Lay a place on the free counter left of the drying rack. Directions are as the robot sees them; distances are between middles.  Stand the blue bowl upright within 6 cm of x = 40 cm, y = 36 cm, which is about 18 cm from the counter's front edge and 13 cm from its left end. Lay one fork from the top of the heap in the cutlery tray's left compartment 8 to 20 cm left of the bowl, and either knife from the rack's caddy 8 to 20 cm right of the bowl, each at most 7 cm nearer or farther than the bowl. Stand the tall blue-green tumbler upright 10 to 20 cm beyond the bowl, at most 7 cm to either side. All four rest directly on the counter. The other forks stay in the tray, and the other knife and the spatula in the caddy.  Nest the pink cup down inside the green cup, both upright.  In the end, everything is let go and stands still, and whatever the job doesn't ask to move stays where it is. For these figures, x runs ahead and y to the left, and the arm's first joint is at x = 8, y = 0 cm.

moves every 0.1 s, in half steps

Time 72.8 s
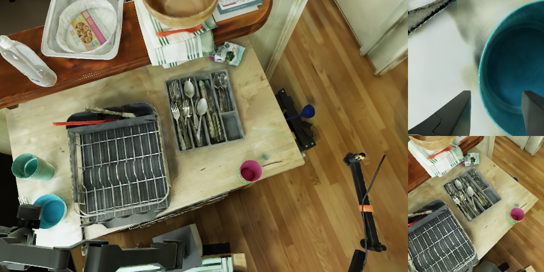C573 R368748246483596523517480597028

done
